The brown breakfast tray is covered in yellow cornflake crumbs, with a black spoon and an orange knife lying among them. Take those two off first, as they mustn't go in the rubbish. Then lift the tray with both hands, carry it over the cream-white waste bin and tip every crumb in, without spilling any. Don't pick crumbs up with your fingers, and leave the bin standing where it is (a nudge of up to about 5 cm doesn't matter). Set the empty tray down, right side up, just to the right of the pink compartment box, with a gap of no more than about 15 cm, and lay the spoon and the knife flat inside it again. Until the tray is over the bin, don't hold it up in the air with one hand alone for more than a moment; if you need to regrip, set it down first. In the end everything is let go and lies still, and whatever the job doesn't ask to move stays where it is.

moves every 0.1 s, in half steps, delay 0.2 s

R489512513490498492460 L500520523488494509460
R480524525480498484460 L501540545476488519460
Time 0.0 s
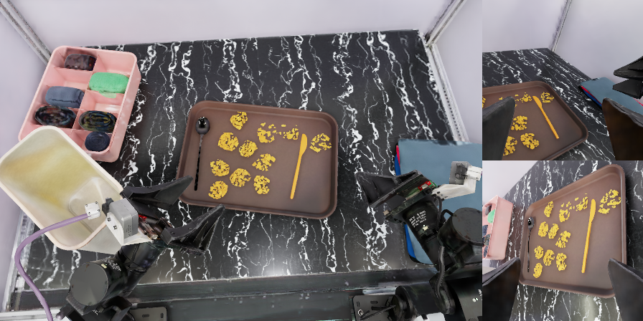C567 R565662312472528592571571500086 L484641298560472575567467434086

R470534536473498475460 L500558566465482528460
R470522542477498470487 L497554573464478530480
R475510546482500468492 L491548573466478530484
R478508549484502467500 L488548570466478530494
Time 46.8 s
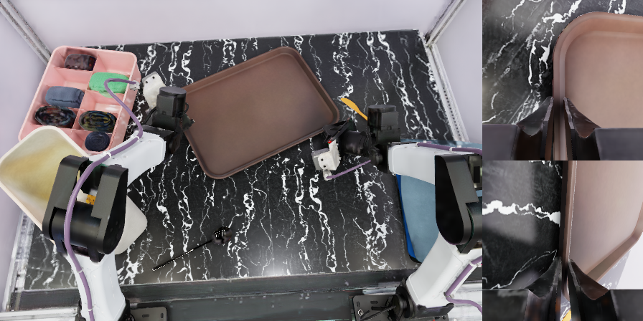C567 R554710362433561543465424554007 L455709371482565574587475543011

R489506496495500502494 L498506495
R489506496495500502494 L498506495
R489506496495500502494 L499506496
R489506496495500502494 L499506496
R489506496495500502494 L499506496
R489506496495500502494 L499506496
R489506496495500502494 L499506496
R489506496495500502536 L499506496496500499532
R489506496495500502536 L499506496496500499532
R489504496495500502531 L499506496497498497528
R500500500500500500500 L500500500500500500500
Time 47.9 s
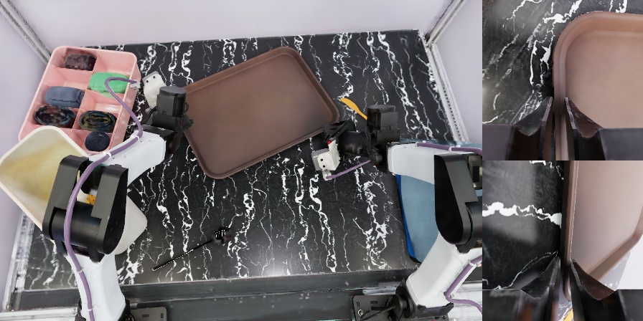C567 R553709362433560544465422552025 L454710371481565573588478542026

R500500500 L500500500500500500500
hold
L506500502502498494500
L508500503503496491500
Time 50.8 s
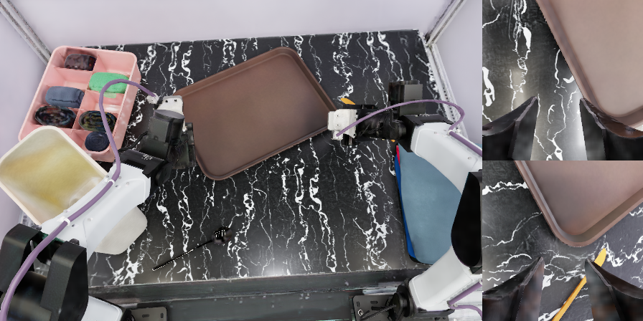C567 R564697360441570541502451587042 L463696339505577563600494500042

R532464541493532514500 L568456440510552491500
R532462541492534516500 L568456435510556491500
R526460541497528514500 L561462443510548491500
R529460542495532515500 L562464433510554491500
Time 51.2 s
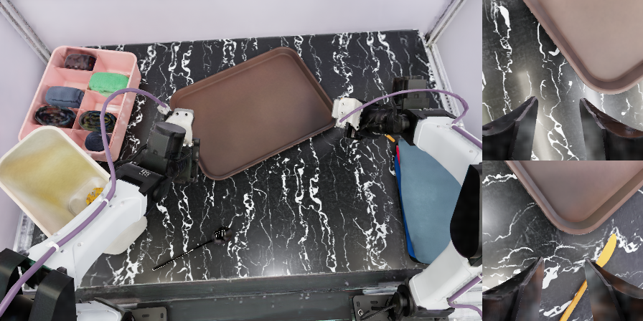C567 R567699362444572541516461591042 L466695330514578561598496483042

R533460539493536514500 L562466429510556489500
R528458540497530514500 L557470442508550488500
R532456541495532513500 L556470433508554488500
R533456539492536516500 L555470430509558486500
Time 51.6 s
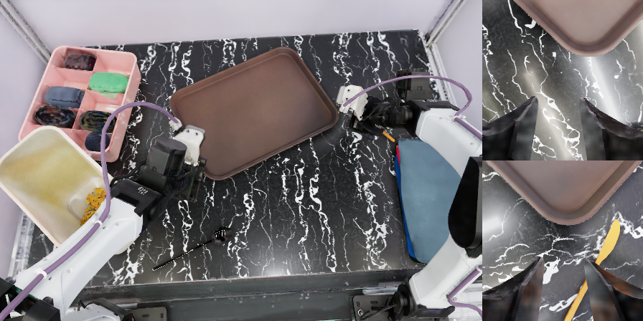C567 R571699364447574541530471591042 L469695319523580555593498464042

R526456539497530514500 L552474438509550486500
R530456541495532513500 L549474428507554486500
R531460537493536514500 L550474426507558486500
R529458538496530511500 L546478438507550486500
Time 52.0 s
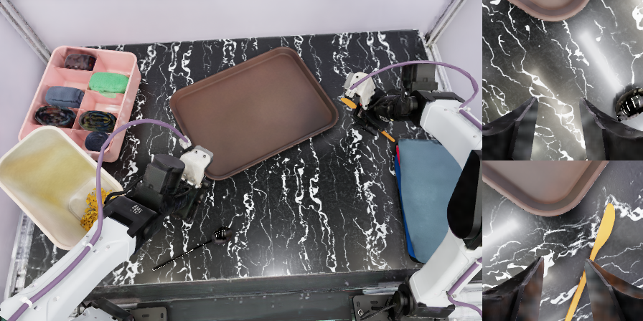C567 R574699366450576542544481588042 L470695310531581549585499448042

R529460538495530513500 L543480433505550485500
R530460534495530513500 L542478436506548483500
R530460536498530512500 L541482434506548483500
R525462532503524510500 L540478448506542483500
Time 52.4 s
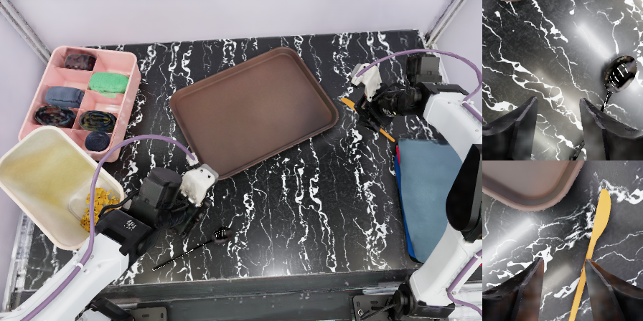C567 R577699368452578540555491583042 L471696301539582543575499434042

R521462531504520508500 L541478457506538483500
R518460534506518508500 L539480463506536483500
R521458537508518507500 L538482460504534482500
R519460536508516507500 L539480463505532480500
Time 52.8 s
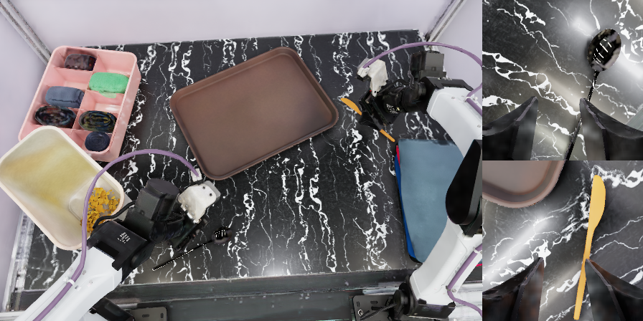C567 R579700368454580539564499577042 L471696294543582537566499425042

R519460535511514506500 L539476467505530480500
R519460536511514506500 L539478469505528480500
R519460535511514506500 L539478469505528480500
R517458536511514506500 L539480469505528480500
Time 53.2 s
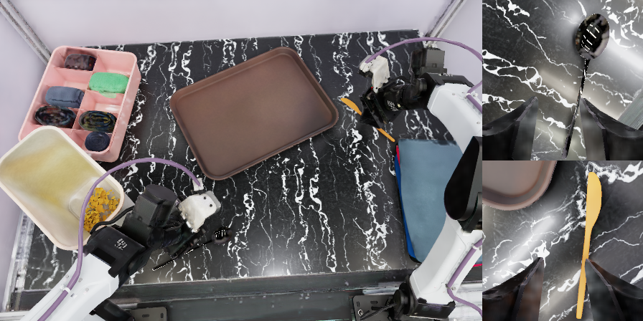C567 R580700369455580538568503574042 L471697290546583533559499420042

R517458536513510505500 L539478474505524480500
R515458535516508504500 L539478480505522480500
R514458533516506504500 L539476486505518480500
R512458532516506502500 L538478488505516480500
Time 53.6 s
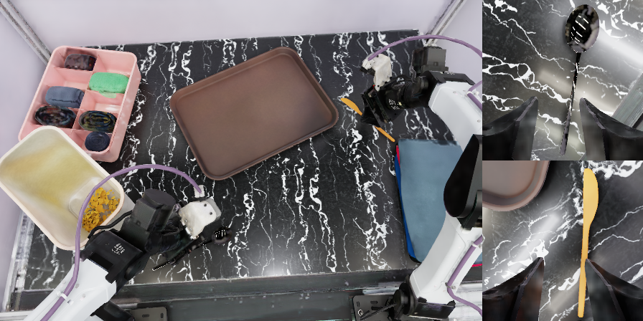C567 R581700369455581538570506571042 L471697288548583530555499417042

R511458534518506502500 L540478489505516480500
R512460532516504502500 L539478491505516480500
R508464526516502502500 L536476494504514482500
R503468522513500500500 L528480499504510484500
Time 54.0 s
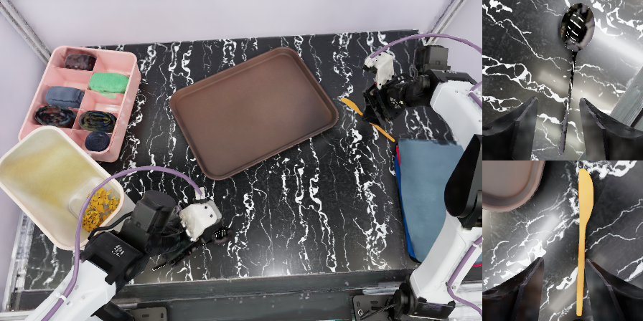C567 R582699370455580539572506569042 L471697286549582529553498415042

R497476514510498501500 L521486501504506489500
R494480506506498502500 L514492503503504492500
R495482502 L506496502
R496484501
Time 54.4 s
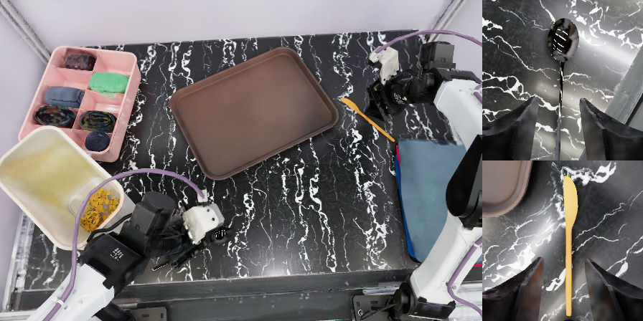C567 R584697373456579543573503568042 L475695286555579527549496413042

R496486499 L496502501
R498490499 L496504501
R499498497 L496504501
R499502497 L496504501
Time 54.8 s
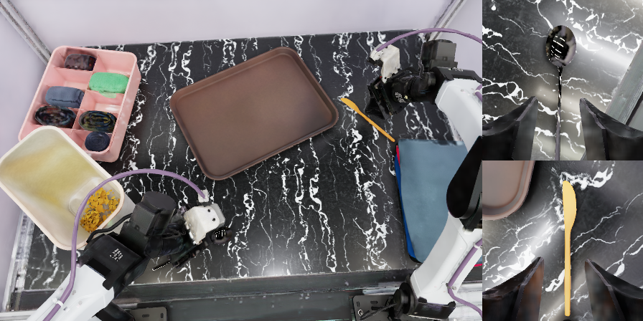C567 R583695374456578545573502569042 L476694286558577527547496412042

R499506496 L496504501
R499506496 L496502501
R501506496 L498502499
R501506496
R499506496
R499506496
R499504497
R501504498
R501504498
R501504498
hold
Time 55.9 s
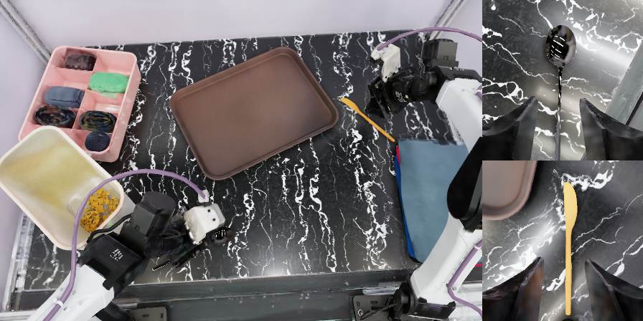C567 R583695374455577545572502569042 L476694286558577527547496412042

hold
R507530498 L492530493501504504500
R509550499500502500500 L489552490504508506500
R511564498 L486568486506512506500
R508560496 L492546497508510503500
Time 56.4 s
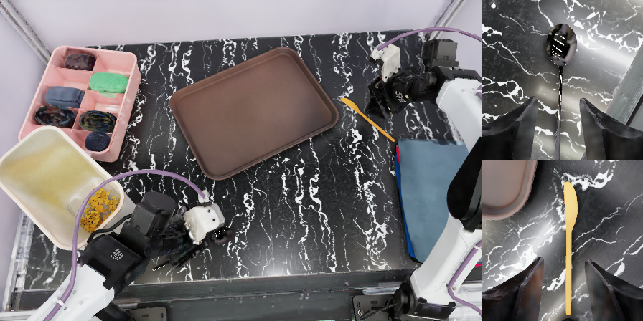C567 R583695374455577545572502569042 L475696285557578527547496412042

R506562500 L502528511511508498500
R503564503 L510518519513504494500
R501570498 L509522516510502495500
R498574493 L508522513508502496500
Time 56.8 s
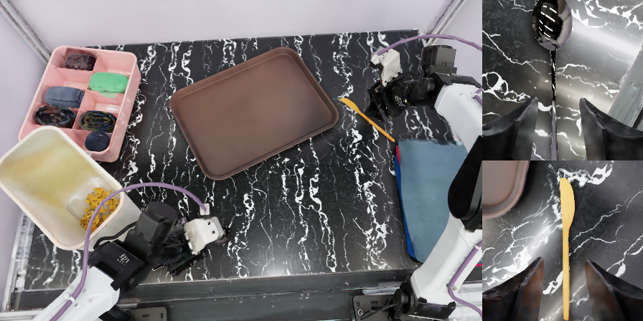C567 R584698374456577547573500568042 L473705282555580524544497410042

R498566493 L510516514508502494500
R499556496 L509510516508502494500
R499552496 L508508513508502494500
R498552493 L507506511508502496500
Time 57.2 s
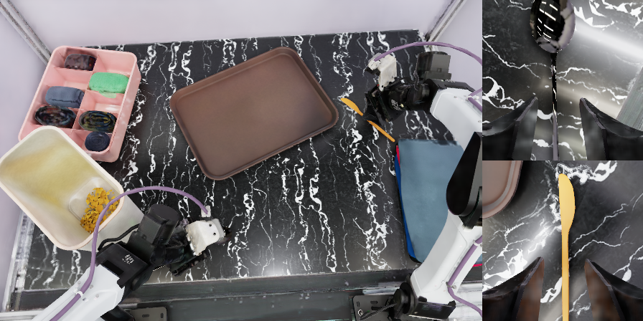C567 R584703374456577547573501568042 L473709282555580524544497410042

R499554491 L507508511506502496500
R498556489494500500500 L506508508506500496500
R499556491494500500500 L506510508506500496500
R500556489494500500500 L504510506505500498500
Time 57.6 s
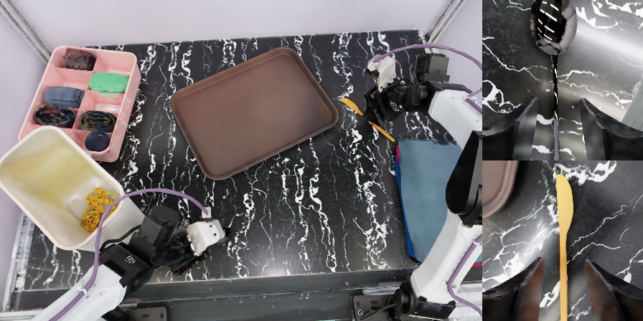C567 R584705374456576547573500568042 L473711283555580525543498410042

R501550492 L503510503
R500548489494500500500 L500510500
R500544489494500500500 L496510499
R500542489494500500500 L495510496
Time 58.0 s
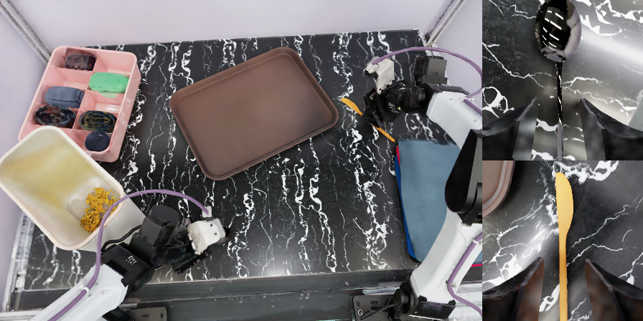C567 R584707375456576547573500568042 L474711284557578527543500410042

R500542487494500500500 L495510496
R500542487494500500500 L495510496
R500538487494500500500 L495510496
R501526492 L495510496
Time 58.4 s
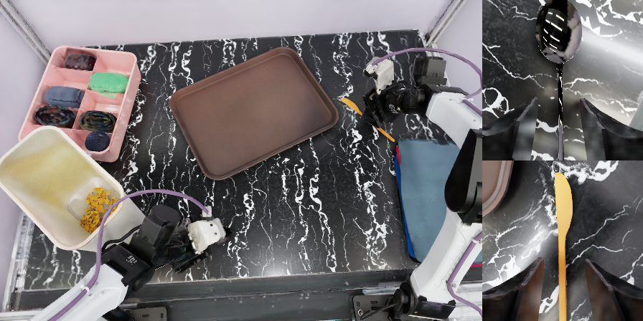C567 R584708375456576547573500568042 L474711285557578527543500410042

R500500500 L500500500500500500500
R500500500
hold
hold
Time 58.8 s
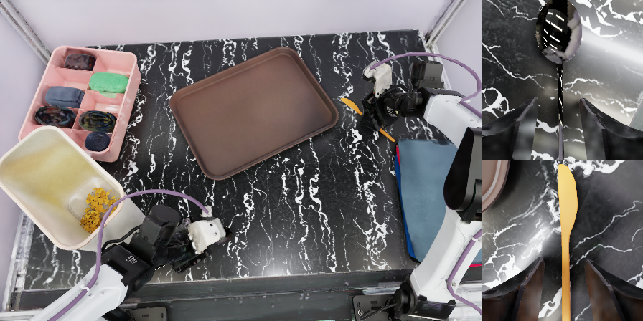C567 R584710374456577546573501568042 L474711285557578527543500410042

R501502498 L499506496
R501504498 L498510493498502499500
R501504498 L498510495
R501504498 L498510495
R501504498 L498510493
R501504498 L496510492
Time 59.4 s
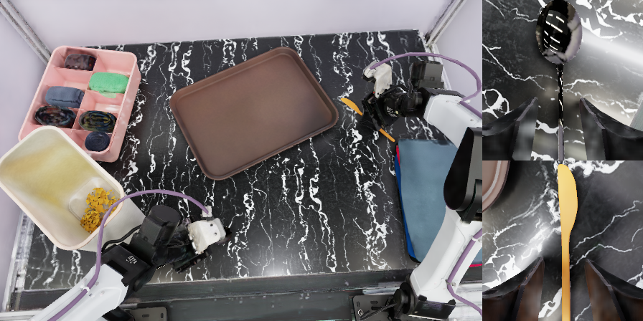C567 R584711374456577546573501568042 L475711285557577527543500410042

R501504498 L494510492
R501504498 L494510492
R501504498 L494510492
R501504498 L494510492
L494510492
R501504498 L494510492
L494510492
L494510492
R501504498500500500460 L494510492497502501460
R501504498500500500460 L494510492497502501460
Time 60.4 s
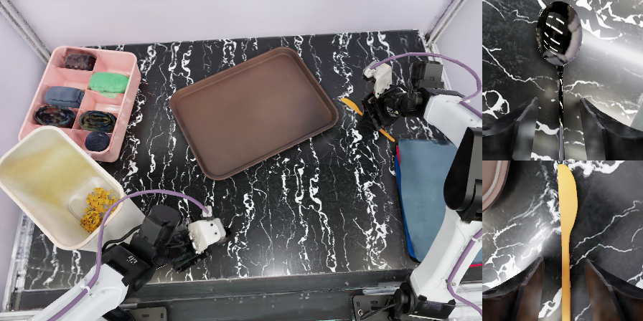C567 R584711374456577546573501568042 L475711285558577527543500410042

R499504497499500502472 L494510494497502501471
R498504495497500501495 L492510493
R498504495497500501495 L492510493
R498502495497500501495 L493510491
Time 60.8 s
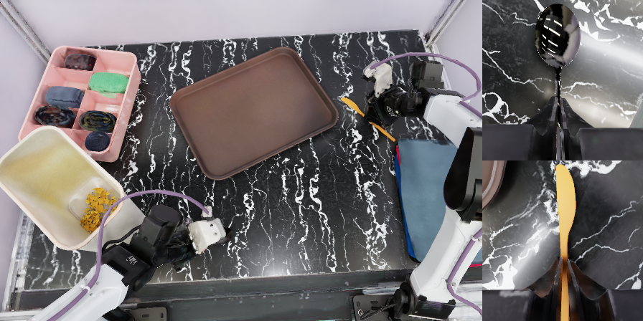C567 R585711374456577547573500568006 L475711285559576527542500409004

R498504495 L493510491
R498504495 L493510491
R498504495 L493510491
R498502495 L493510491
R498504495 L493510491
R498502495 L493510491
R498502495 L493510491
R498504495 L493510491
R498494495 L493496491
R498484495 L493482491
R498468495 L494456494
R498454495 L495430496
R494434500 L511414529499498502497
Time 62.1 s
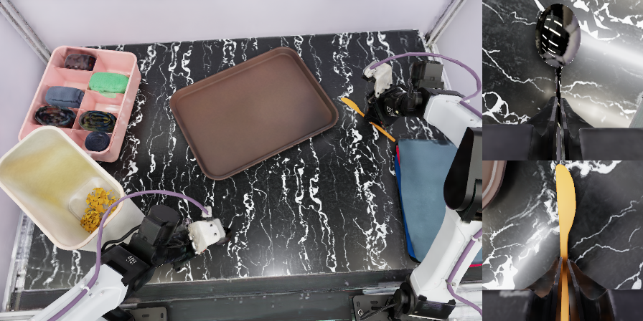C567 R585711374456577547573500568006 L475711284558577526542499409004

R488416509 L529408561
R476412519508500501495 L540432584505494498497
R462414529510502501495 L542458590503494499497
R453422530510502501495 L542472591503494499497
